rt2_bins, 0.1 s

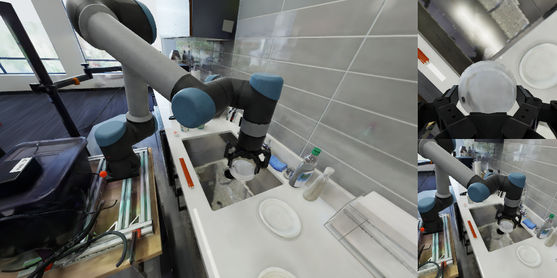R 450 -328 211, 0 0 -100, 80 -61 0, 79. Camera 201 -607 565, 31 77 -56, 94 -34 5

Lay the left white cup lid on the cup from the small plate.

0 123 143 138 128 128 131 48
